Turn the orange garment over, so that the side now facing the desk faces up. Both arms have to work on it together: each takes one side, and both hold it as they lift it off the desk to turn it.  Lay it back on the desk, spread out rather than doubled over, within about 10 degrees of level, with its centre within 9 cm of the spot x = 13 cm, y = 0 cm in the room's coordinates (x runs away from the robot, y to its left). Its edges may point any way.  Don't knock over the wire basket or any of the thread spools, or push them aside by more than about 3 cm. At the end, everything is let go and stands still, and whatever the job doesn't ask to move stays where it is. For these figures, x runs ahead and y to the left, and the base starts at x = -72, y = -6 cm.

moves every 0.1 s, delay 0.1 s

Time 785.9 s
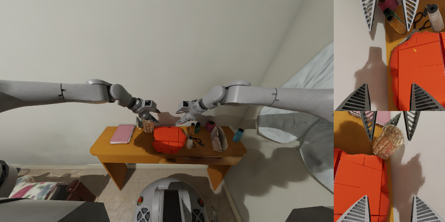C532 R516603389455573552505444583069e618539293 L484602391550573547495556417069e386508293 E500533

done
